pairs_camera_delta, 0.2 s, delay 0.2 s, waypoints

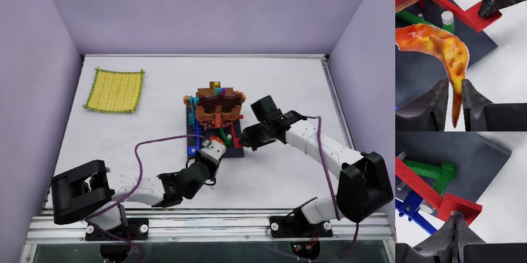R 158 34 965, -19 17 97, 32 94 -10, 0. L 64 84 912, 55 -57 62, 82 50 -27, 14. Camera 954, 1 -49 -87

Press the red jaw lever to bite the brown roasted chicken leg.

R: position x=+0 y=+7 z=+5 rotation rx=+0.9 ry=-0.2 rz=+0.1 | L: rotation rx=+0.4 ry=+0.1 rz=+0.2 grip=-14
